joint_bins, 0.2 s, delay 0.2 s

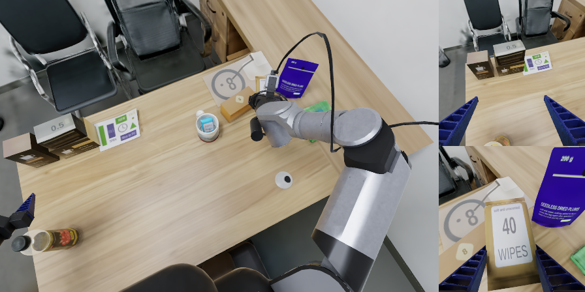R joints -85 -77 115 -92 -23 42 34, 520 -499 131, 68 -42 -60, -55 -84 -2, 68. L joints -14 47 30 -132 58 87 83, 442 321 329, 80 -20 -56, -25 -97 -1, 103. Camera 164 -129 892, 30 -14 -94, -43 -90 -1

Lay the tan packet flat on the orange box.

143 153 86 160 98 161 105 136 128 128 128 128 128 128 128 255
